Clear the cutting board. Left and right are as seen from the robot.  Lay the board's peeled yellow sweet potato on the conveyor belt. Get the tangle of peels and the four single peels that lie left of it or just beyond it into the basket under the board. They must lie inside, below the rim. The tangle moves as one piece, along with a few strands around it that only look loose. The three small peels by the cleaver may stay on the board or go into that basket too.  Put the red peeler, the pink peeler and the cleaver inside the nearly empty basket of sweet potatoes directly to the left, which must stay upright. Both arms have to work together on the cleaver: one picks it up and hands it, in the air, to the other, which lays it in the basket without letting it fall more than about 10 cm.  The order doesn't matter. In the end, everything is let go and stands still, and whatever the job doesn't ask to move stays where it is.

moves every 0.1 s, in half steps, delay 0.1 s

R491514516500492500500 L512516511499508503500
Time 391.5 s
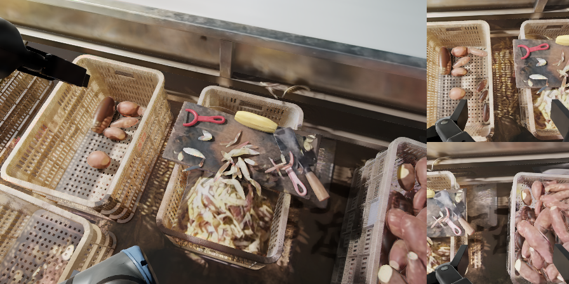C561 R597585279517587546594500466088 L435588330514588545595501468087

R481526532500484500500 L523532520496516506500
R465552558500470500500 L544564538493532511493
R455564574500462500500 L556580547490540514493
R447578587500456500500 L567596556488546515489
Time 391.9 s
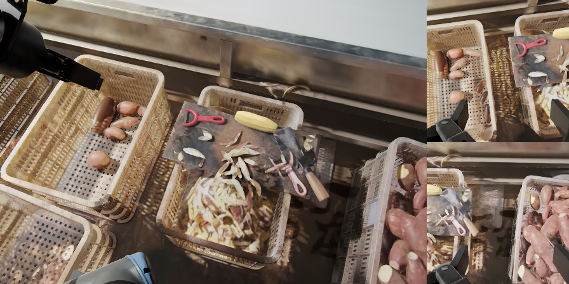C561 R593591286511587548597500477088 L440594334516590541590504457083

R446578590500454500500 L570596557488548515495
R446580592500454500494 L570600557489548516491
R446580592500454500494 L570598557489548516495
R446580592500454500493 L568600558489548516491
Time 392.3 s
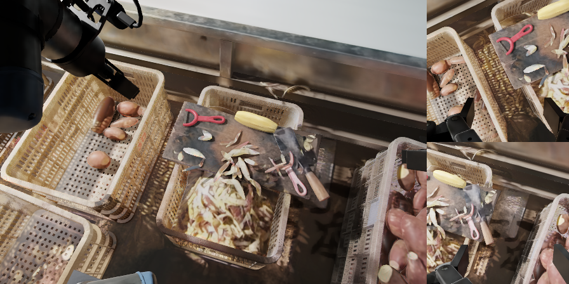C561 R583604302497587549600500506085 L452612345517594529573508432073

R446582590500454500500 L568596559489548516495
R446580590500454500500 L568596559489550516490
R445582588500454500500 L570596559489548516495
R446580590500454500500 L568598558489548516490
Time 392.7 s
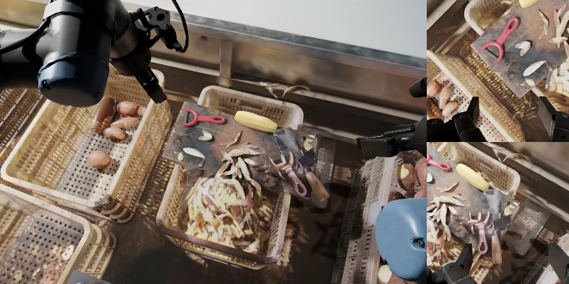C561 R574619318484587546594500533080 L464629355514597517548509413063

R444578590501454502500 L570598557491548516495
R444578592501454502495 L568596558489550516491
R444578590500454500495 L568598558489550516495
R446580590500454500494 L563602555487552517490
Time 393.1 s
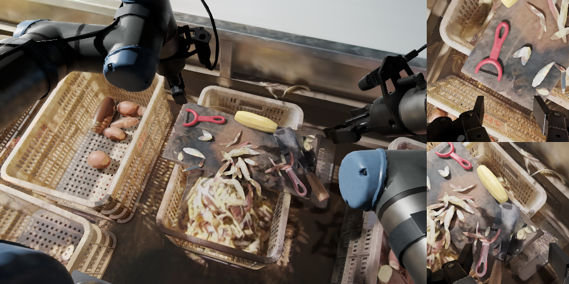C561 R564633334470587540581500559078 L476646366508599507519506402053

R446578590500454500500 L558608548487554517494
R446580590501452502500 L544608538491536511494
R443580589500452500500 L534608527497516505500
R443586582500452500500 L518582515
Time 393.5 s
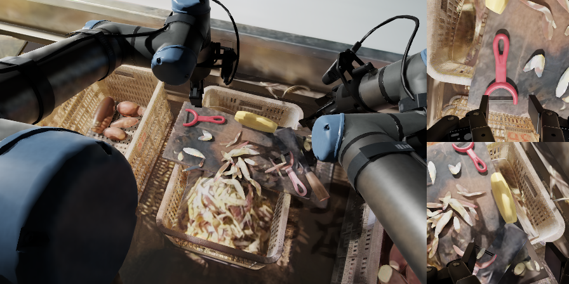C561 R555647350460587530560500580074 L486665374500600500491500400045

R442588578500450500500 L508560506
R445590563500468500500 L502526499
R446588554500486500500 L501514497
R460568530
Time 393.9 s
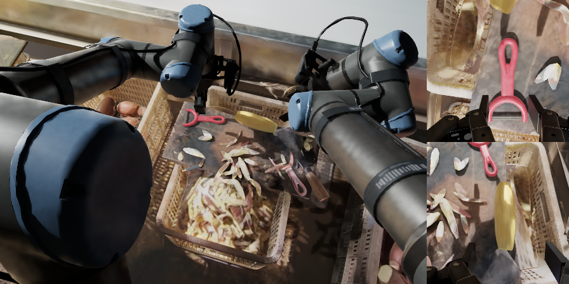C561 R545662364454587519538500592074 L487674376500600500491500400045

R473550520
R489522506
R494512502
hold
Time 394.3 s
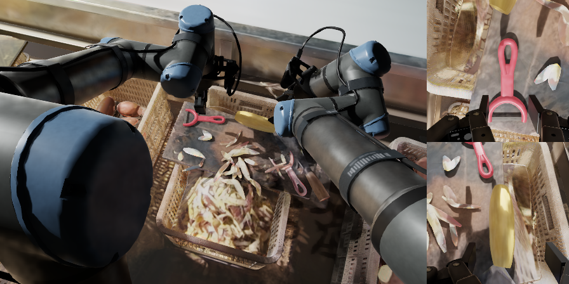C561 R540670367454587519539500592074 L487675375500600500491500400045

hold
R487516500 L500520500
R477530499 L500538500
R463548504 L501558497
R461554504 L501564497
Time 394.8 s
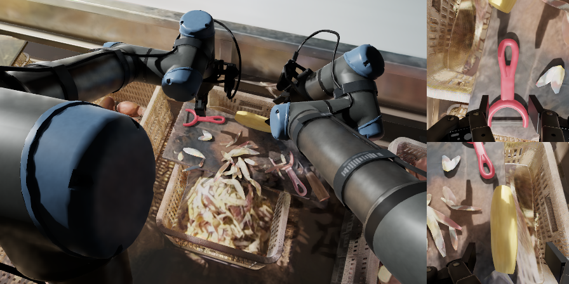C561 R538673367454587519539500592074 L487679375500600500491500400045

R461560509 L501554496
R466560511 L499542498
R472552511 L500524500
R478540511 L500522500
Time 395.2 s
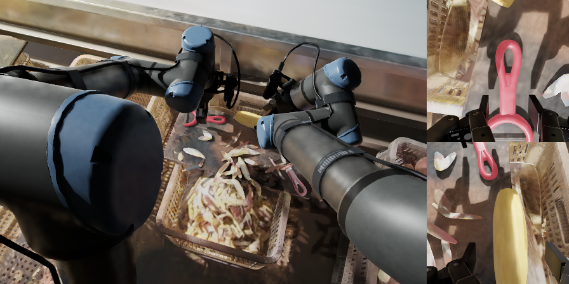C561 R531684368454587519539500592074 L488688375500600500491500400045

R485524507 L500510500
R489518506 L500506500
R495508504500500500460 L500500500500500500460
R497504503500500500460 L500500500500500500460
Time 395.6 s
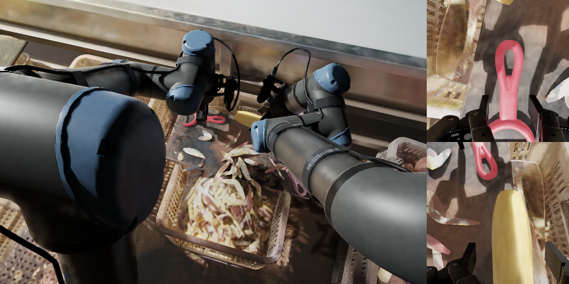C561 R529689369454587519539500592073 L488690375500600500491500400044

R499500503500500500460 L501498502500500500460
R500500500500500500460 L501498502500500500472
R500500500500500500460 L501498502500500500478
R500500500500500500460 L500500500500500500478
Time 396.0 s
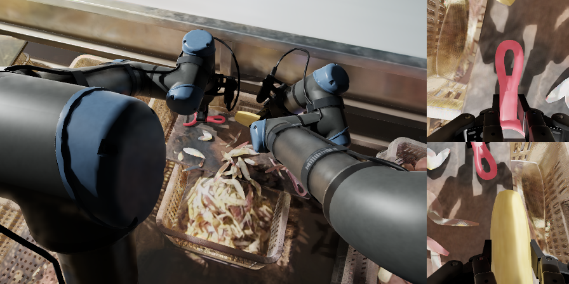C561 R528689370454587519539500592041 L488690375500600500491500400022

R500500500500500500460 L500500500500500500478
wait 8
R504480499500504500490 L500478500
R506458498500508500490 L500456500
R514418497500516500490 L486424503
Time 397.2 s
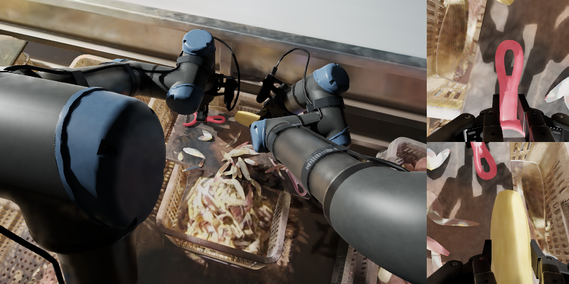C561 R529688370454587519540501592041 L488689375500600500491500400022

R518394498500522500490 L472410503
R522374497502528499490 L432418506500502500490
R522372495503528501490 L405438506500506500490
R522368495503528501490 L379468509500508500490
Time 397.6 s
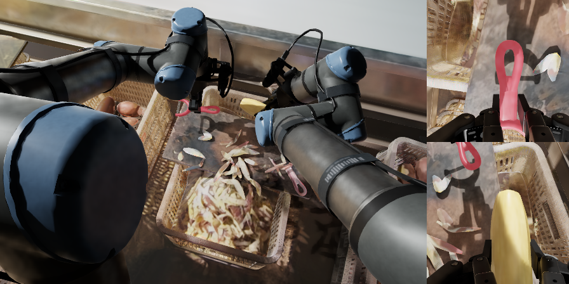C561 R532670369457587525552500585041 L481675375500600499490499400022

R520370496500528500490 L374486506500508500490
R524368496500528500490 L370496508
R522368495500528500490 L370496508502506499490
R523368501503528501490 L368496508502506499490
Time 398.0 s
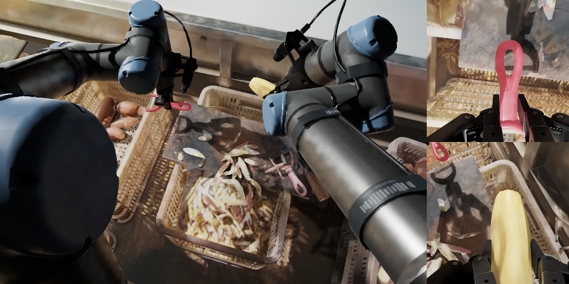C561 R535647368462587532566501575041 L458672376500600499486499401022

R527370506502530499490 L367498506502508499490
R534378531502532499490 L370498508500506500490
R542388549500536500490 L370498508500506500490
R550416580502538499490 L370496508500506500490
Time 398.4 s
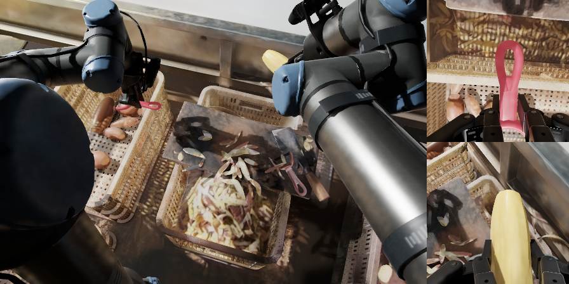C561 R540625370469587539579500561041 L435672378500600500482500402022

R557444595500536500490 L367496506501506502490
R558474611500532500490 L369500506501508502490
R559488615500530500490 L370504508501508502490
R556498616502528499490 L376528508500508500490
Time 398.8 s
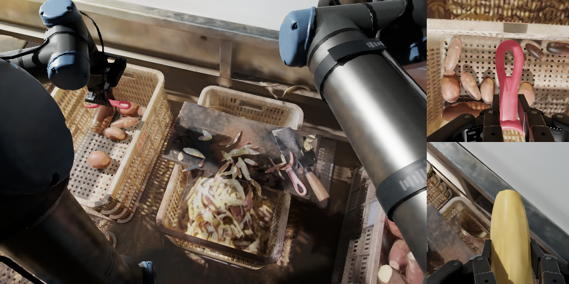C561 R550616388479587545590500543041 L412672379500600500477500403022

R556498616502528499490 L382548508500506500490
R556498616500528500490 L409582505
R558500616500528500490 L432602504
R556502616500530500490 L466622499
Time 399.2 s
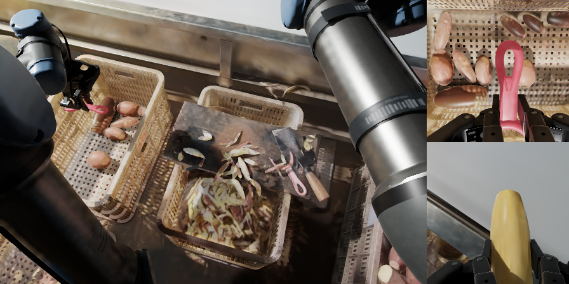C561 R560615409487587548597500526041 L393682380500600500474500403022

R556504616500530500490 L482628497
R553524609500528500490 L497630497
R551546601500524500490 L497630499
R534578563500514500490 L497630499
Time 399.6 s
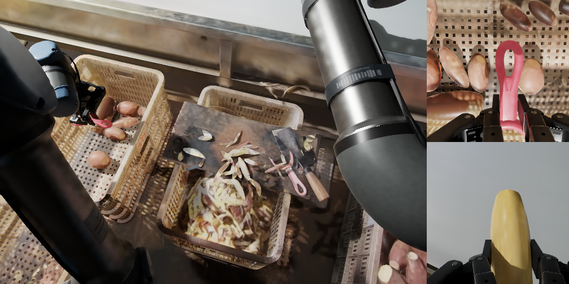C561 R569618429496587550600500509041 L390705380500600500474500403022

R517592532500506500490 L497630497
R505584503 L499630496
R503556501 L499630496
R504540499 L497624499
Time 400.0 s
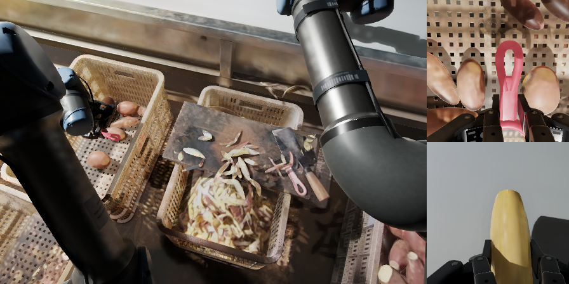C561 R572633435498587549600500505041 L390728380500600500474500403022

R504532499 L498616501
R504514501502500499534 L498590501
R503502501502500499534 L497572499
R503494501502500499534 L497548499
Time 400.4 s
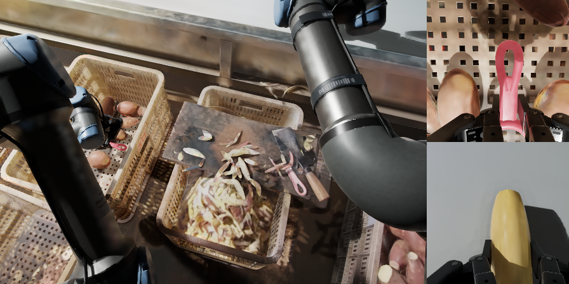C561 R572639435498587550600500505046 L390747380500600500474500403022

R502494499500500500524 L497542499
R502494499500500500512 L498522501500500500515
R502494499 L498510501500500500515
L498498501500500500515
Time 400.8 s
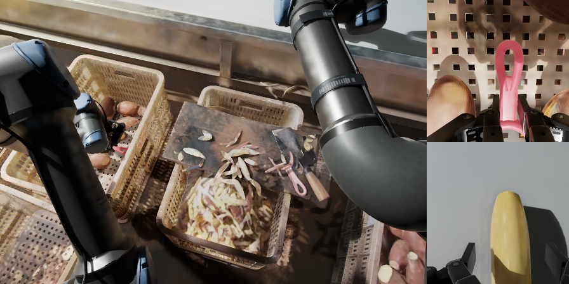C561 R572638435498587550600500505075 L390754380500600500474499403025

L498498501500500500508
hold
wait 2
R499478496 L500476500
R497456491 L500454500
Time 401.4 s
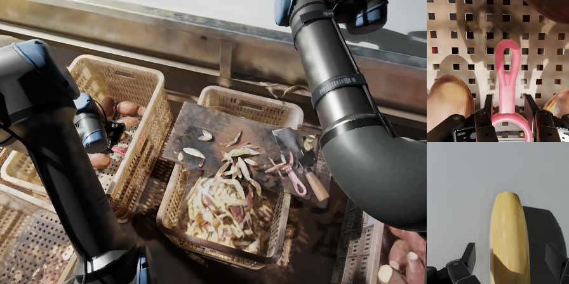C561 R572638435498587550600500505075 L390754380500600499474499403037

R495416478 L500414500
R492396471 L500394500
R501396441 L500372500
R510416417498500501500 L500370500
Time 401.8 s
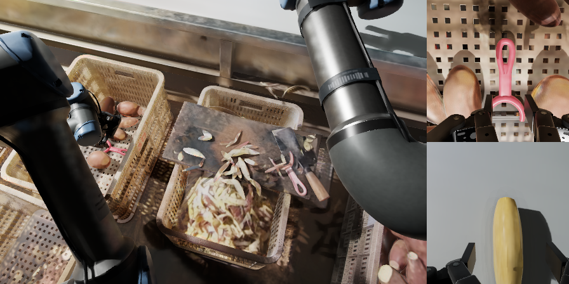C561 R572624431498587550600500505075 L389738380500600499474499403037

R523452385 L500368500
R529476379496500499500 L500370500
R533496371496500499494 L502370499
R532494375494500500494 L502368499
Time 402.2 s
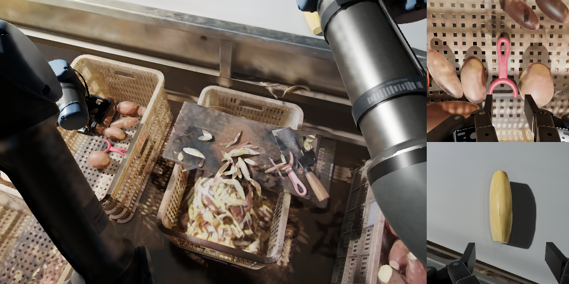C561 R576615411498588548600500505074 L389715380500600499474499403037

R533496373496500501493 L502368499
R533496373496500499500 L503368501
R533498373496500499500 L517372494
R534498375494500500500 L533374491
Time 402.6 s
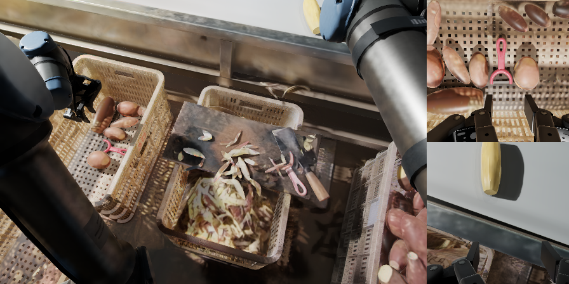C561 R582615388498589545600500505067 L390692380500600499474499403037

R541508377 L566396478500482500500
R545514377496500499500 L588414473499462503500
R554528385496500499494 L612448463497448503500
R558536390494500500494 L618468461495448504500
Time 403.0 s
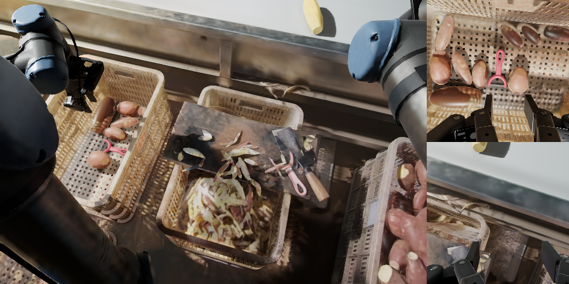C561 R589616366498591542600500505067 L402673376499600499488499401037

R568550399494502500492 L625490456495450504500
R570556405 L625494456495450504500
R574562412496500499500 L624496454497452503500
R574566412 L624494454497452503500
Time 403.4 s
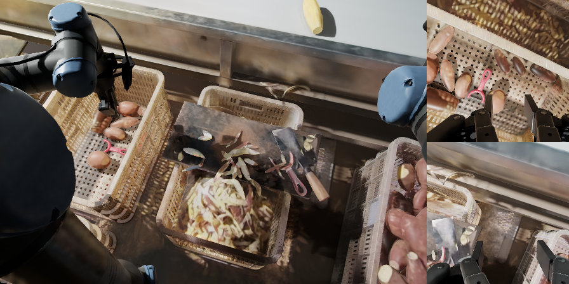C561 R601625347498592539600500504059 L423670369498600496520496402037

R577566413494500500500 L624494454497452503500
R577566413 L626496456497452503500
R570560420494500500495 L625496456497452503500
R565558423496500499495 L626496456497452503500
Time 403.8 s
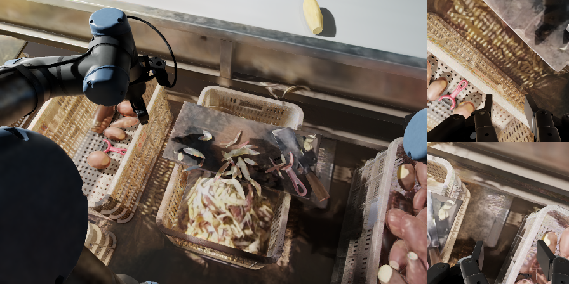C561 R615637332498593536600500504058 L446669361498600493548495413037

R547542446496500499495 L626496456495450504500
R534530463 L627494458497450503500
R514512485 L625496458497452503500
R506510492 L625498456497452503500
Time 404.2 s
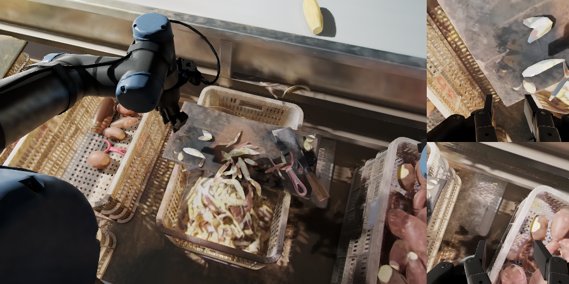C561 R623643322499594534600500504053 L468668353498600491573495432037

L625498456495452504500
L626498456494452502500
L626498456494452502500
L626498456497452503500
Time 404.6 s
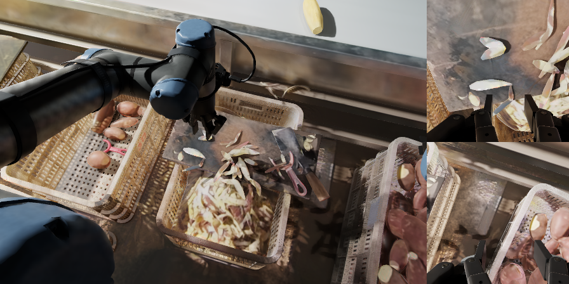C561 R623644322499594534600500504053 L490667345500599488590495457037

L625498456497452503500
L625498456497452503500
L625498456495452504500
L626498456495452504500
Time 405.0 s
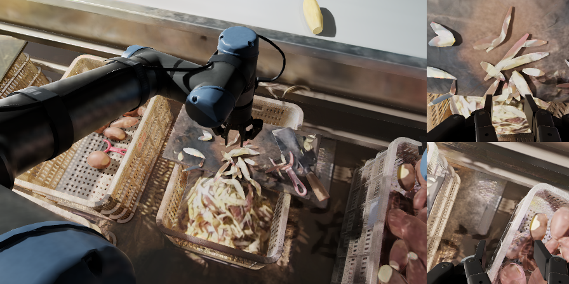C561 R623644322499594534600500504053 L513667338503599486599496486037

L624498454495452504500
L624498454497452503500
L624504454495448504500
L626510454495444504500
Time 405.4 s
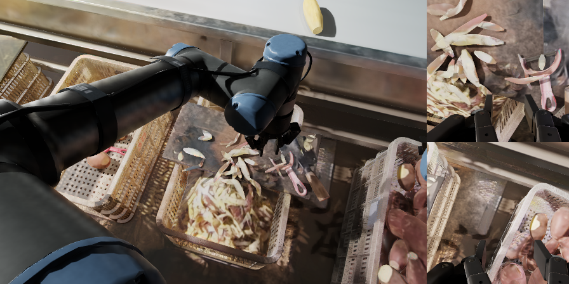C561 R623644322499594534600500504053 L535666330505599485599498517037

L608530458497454503500
L592546461499468503500
L554552473498488501500
L530544484
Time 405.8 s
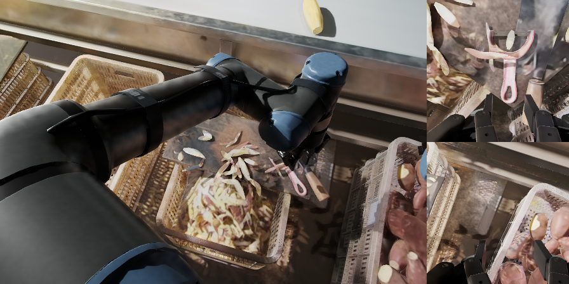C561 R623644322499594534600500504053 L554671323507599485591500542037

L506526494
L502516493
L501506496
L501504496
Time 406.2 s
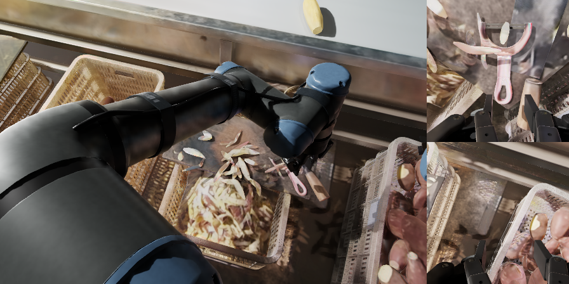C561 R623644322499594534600500504053 L556675322508598484591500542037

L501504497
L499504498
L499504498
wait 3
L496518501
L491536503
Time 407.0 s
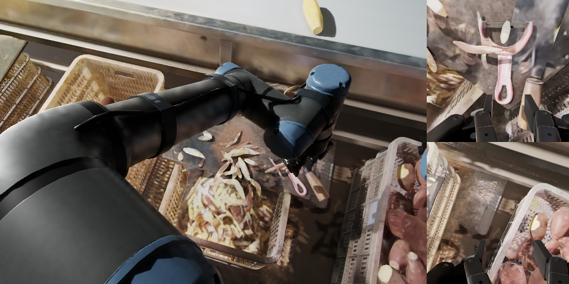C561 R623644322499594534600500504053 L556675322508598484591500542037

L492556501
L495562497
L499554496
L501540496
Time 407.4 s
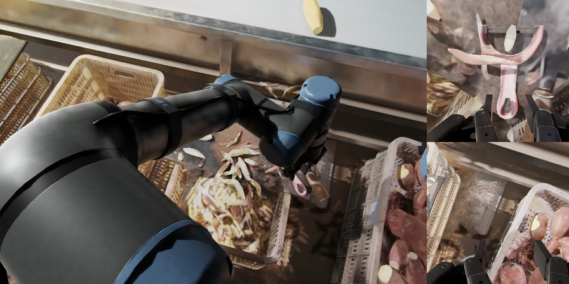C561 R623644322499594534600500504053 L555684321508598484591500542037

L501526497
L501522496
L501512497500500500463
L501504497500500500463
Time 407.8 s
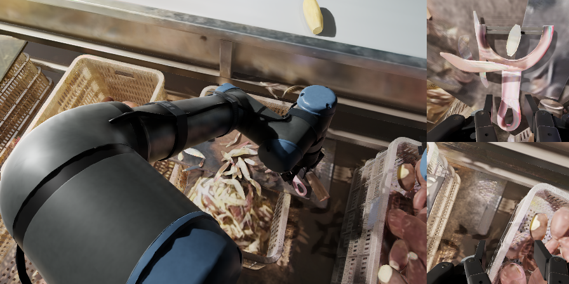C561 R623644322499594534600500504053 L555690321508598484591500542035

L500500500500500500466
L500498500500500500478
L501498502500500500478
L501498502500500500478
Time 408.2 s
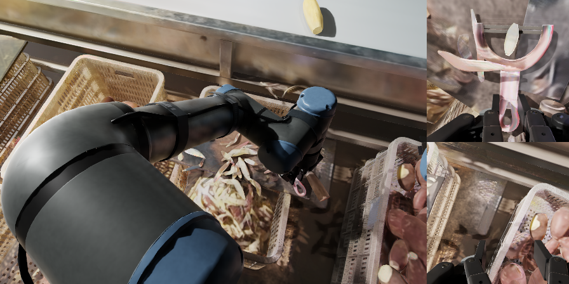C561 R623644322499594534600500504053 L555690321508598484591500542022

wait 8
R478504503 L498478501
R456508506 L498454501
R417514511502502499500 L484422508
R398514515 L471408514502502499490
R377518516504502501500 L432420531501510497490
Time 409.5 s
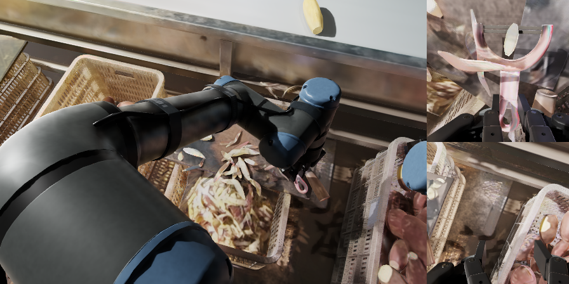C561 R614646323499594534600500503053 L553681321507598484591500542022

R375520518 L407442544503518495490
R373522517504502501500 L382474552502522493490
R373520517504504499500 L380488553502520493490
R373520517 L379498553500518494490
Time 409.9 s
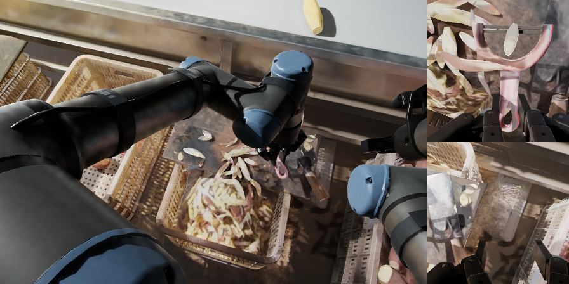C561 R591650326499593536600500502053 L537672329508598484595497532022

R373520517504502499500 L377498554500518494490
R373522517504502501500 L378498551500520494490
R372522515 L376498552502520493490
R373522517503504501500 L379498553502518493490
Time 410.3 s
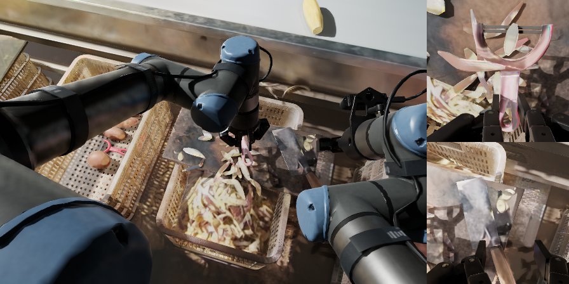C561 R568654329500592539600500501053 L515672338510598483598493521022

R373522517 L377498554500518494490
R373524517504504499500 L377498554500518494490
R373524517 L376498552500520494490
R373522517504502501495 L376498552502520493490
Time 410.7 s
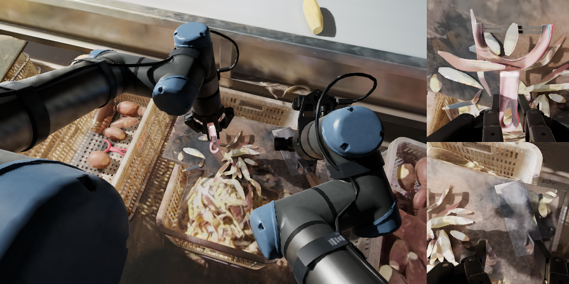C561 R545658332501592540600500499053 L493672348512597482599489509022

R373522517503502501495 L377498554501520496490
R381520516 L377496554503518495490
R388520518502502499500 L377498556501518496490
R420514512 L376500552500518494490
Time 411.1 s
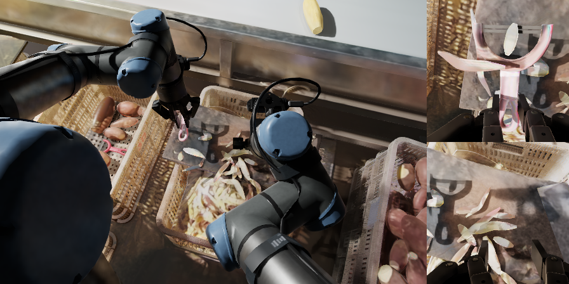C561 R523663335501591541600500497048 L471672358514597481599486497022

R442508509 L377502554500520494490
R476502504 L376502552500520494490
R489500504 L377502554500520494490
L377500554500518494490
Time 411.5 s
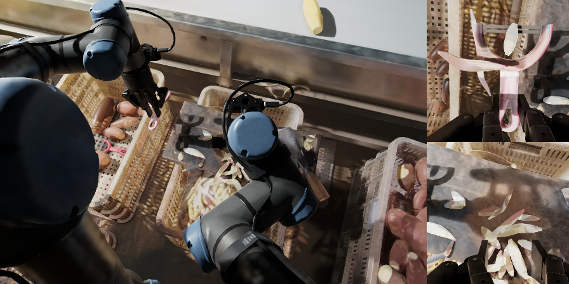C561 R513664336501591542600500497048 L448672367515597479597482485022

L377500554500518494490
L379514553500520494490
L380526553500522494490
L398562542500518494490
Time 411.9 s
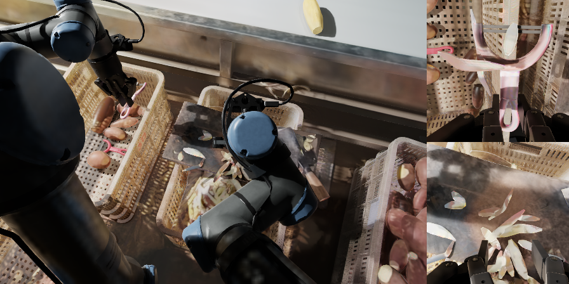C561 R513664337501591542600500497048 L426673377516596477594478474022

L415586537501514496490
L452616520501506497490
L473626513
L496636499
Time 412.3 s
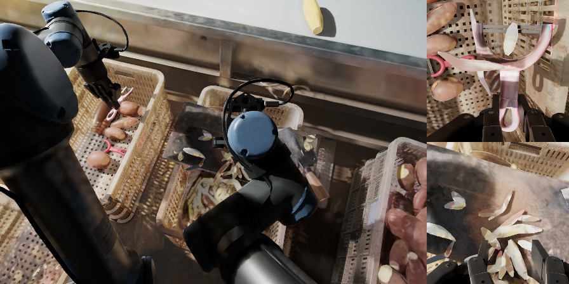C561 R513664337501591542600500497048 L413688383517596477591476466022

L501636497
L507636496
L509636497
L509636497
